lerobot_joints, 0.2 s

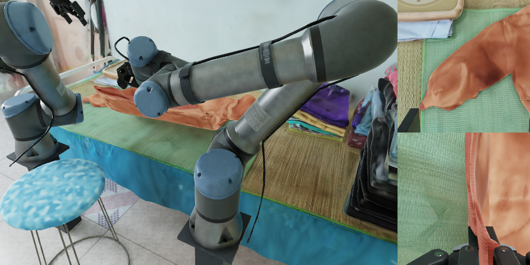R joints 11 -58 -142 -53 53 -9, 231 -40 225, 55 34 -76, 78 12 61, 9. L joints -45 -53 -111 -84 69 41, 376 446 423, 49 -1 -87, -2 -100 0, 88. Camera -453 -572 638, 75 39 -54, 46 -89 0
{"right_j1.pos": 10.5, "right_j2.pos": -57.8, "right_j3.pos": -141.8, "right_j4.pos": -53.3, "right_j5.pos": 53.4, "right_j6.pos": -9.4, "right_grip.pos": 11, "left_j1.pos": -45.2, "left_j2.pos": -52.9, "left_j3.pos": -111.1, "left_j4.pos": -84.2, "left_j5.pos": 69.4, "left_j6.pos": 41.5, "left_grip.pos": 100}

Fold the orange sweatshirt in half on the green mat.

{"right_j1.pos": 5.4, "right_j2.pos": -59.6, "right_j3.pos": -138.6, "right_j4.pos": -52.1, "right_j5.pos": 57.6, "right_j6.pos": -14.3, "right_grip.pos": 0, "left_j1.pos": -45.2, "left_j2.pos": -52.9, "left_j3.pos": -111.1, "left_j4.pos": -84.2, "left_j5.pos": 69.4, "left_j6.pos": 41.5, "left_grip.pos": 100}
